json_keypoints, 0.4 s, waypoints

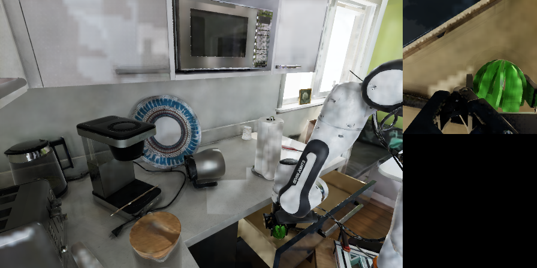R 297 -170 -120, -2 1 -100, 89 46 -1, 60. Camera 324 535 568, 40 -84 -36, -90 -43 0
{"arm": {"points": [299.6, -170.5, 0.1, 261.8, -187.9, -119.3, 332.6, -151.3, -120.5]}}

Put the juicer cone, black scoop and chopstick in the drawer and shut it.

{"arm": {"points": [297.6, -170.5, -17.6, 279.6, -179.7, -137.6, 315.4, -160.9, -137.6]}}
